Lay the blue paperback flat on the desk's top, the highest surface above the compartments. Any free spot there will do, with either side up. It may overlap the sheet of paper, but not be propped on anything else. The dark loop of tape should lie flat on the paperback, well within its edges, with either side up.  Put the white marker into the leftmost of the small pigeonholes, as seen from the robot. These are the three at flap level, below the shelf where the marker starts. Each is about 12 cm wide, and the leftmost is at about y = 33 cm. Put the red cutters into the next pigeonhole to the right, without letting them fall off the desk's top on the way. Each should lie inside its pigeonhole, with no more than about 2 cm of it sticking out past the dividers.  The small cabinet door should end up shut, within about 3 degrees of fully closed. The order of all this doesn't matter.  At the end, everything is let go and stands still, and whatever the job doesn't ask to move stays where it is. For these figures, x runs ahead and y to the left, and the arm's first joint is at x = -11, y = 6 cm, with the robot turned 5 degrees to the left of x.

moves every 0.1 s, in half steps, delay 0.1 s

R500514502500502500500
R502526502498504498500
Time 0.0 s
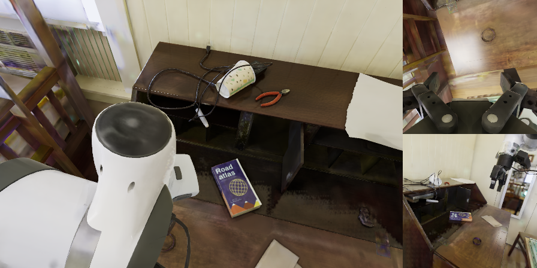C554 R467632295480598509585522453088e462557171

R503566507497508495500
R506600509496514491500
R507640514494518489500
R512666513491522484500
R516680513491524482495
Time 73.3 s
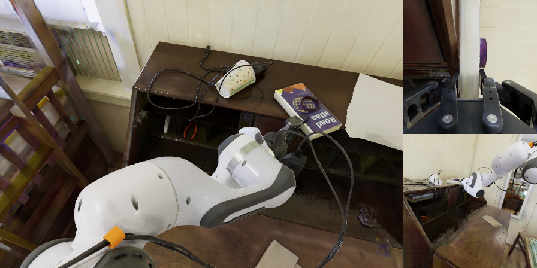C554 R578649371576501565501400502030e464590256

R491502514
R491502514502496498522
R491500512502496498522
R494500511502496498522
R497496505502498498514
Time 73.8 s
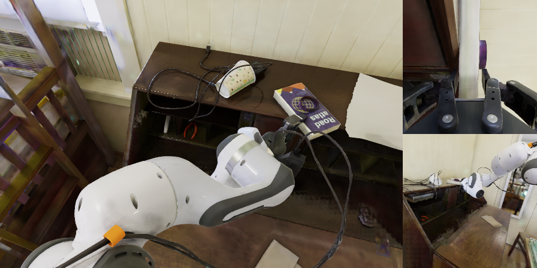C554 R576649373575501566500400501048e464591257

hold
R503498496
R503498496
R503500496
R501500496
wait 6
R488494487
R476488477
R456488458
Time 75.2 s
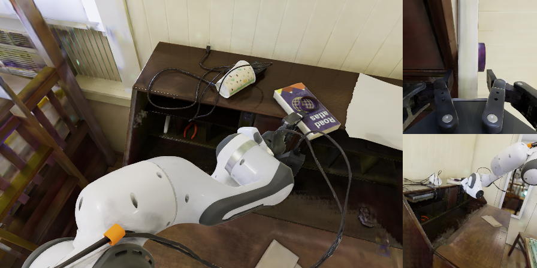C554 R577649373575500566499400500052e463590256

R435488440
R439490428497502505482
R453492421496504509482
R478498418493506513463
R496500420491508514474e514432440
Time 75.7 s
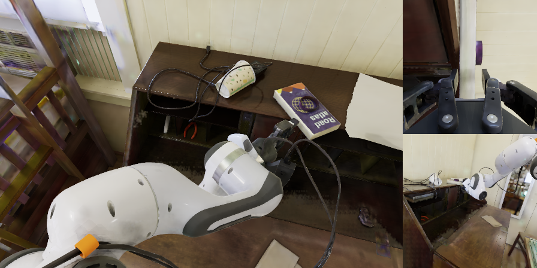C554 R569649365575501566501400501034e458585252

R507500434489508514466e523444450
R511498449487508512473
R515496475488504510483
R522496492490504508493
R531496510493502507500
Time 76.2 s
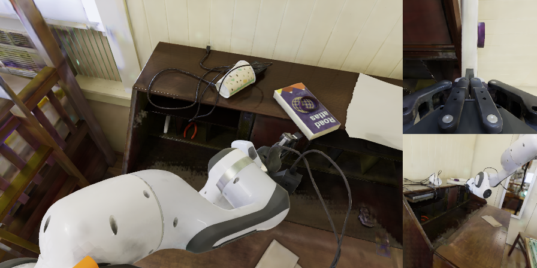C554 R572649357578507562506400504000e460580248

R534496525493500505500
R539498541493500503500
R543502550492500500500
R546506556492500500500
R547510561492500500500
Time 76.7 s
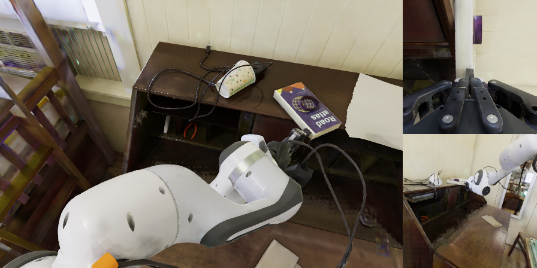C554 R579647361578508562507400503000e465583250

R546512563491500502500
R548514565493500503500
R547512567493500503500
R545512567494500501500
R544514566494500501500e561558533
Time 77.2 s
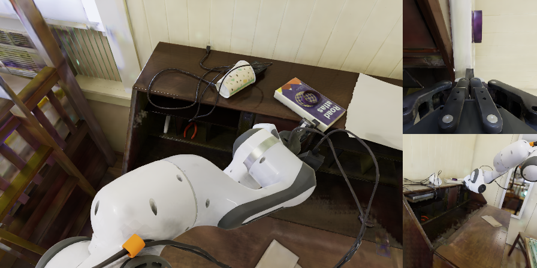C554 R588647370578508562508400504000e472590256

R540514565494498501500e561558529
R531514555493498503500
R524512544493498503500
R512512533493498503500
R501512527493498503500
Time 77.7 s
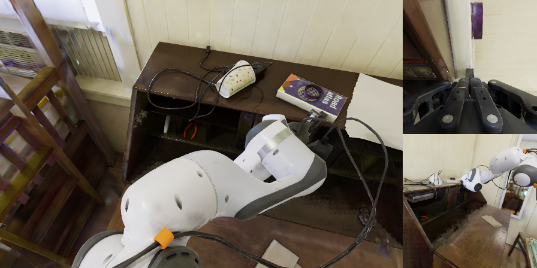C554 R594647376578508562507400503000e478597260

R496514522493498503500
R492514517493498503500
R493514515493498503500
R493512513493498503500
R496510511493500503500
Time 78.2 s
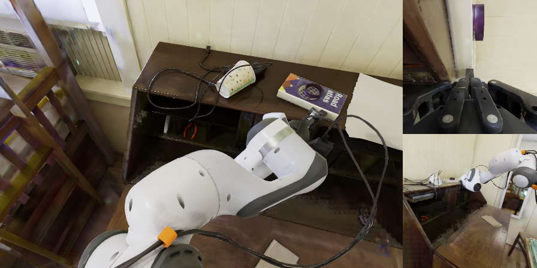C554 R594648378578509562507400505000e479598260

R498506508
R501504504
hold
hold
hold
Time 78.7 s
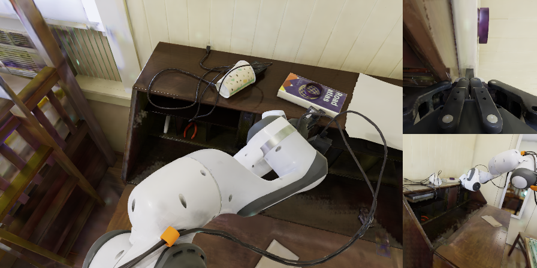C554 R594649379578511562508401507000e479598260

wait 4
R492492488
R484486478
R461480453
R437474428
R406464403502500500539
R385460386504500501539
R376464380505500503540
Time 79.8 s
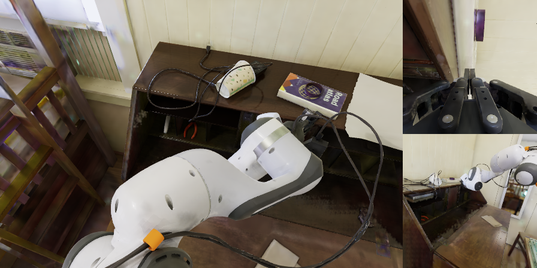C554 R586645373578511562506401509013e473591256

R378472379505500505540e440362375
R394482388505500505540e464380378
R413486398504500503540
R433492417502500500540
R451498433502500500535
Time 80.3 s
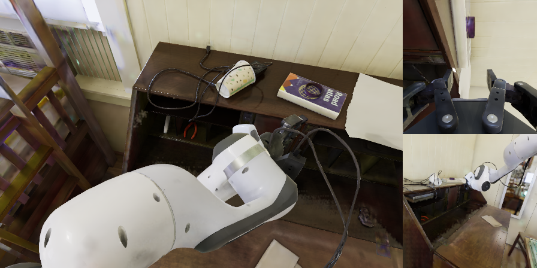C554 R569641360578511562508401508063e464575243

R465500450502500500525
R479498463502500498515
R486494470502500498506
R489492475
R490492478
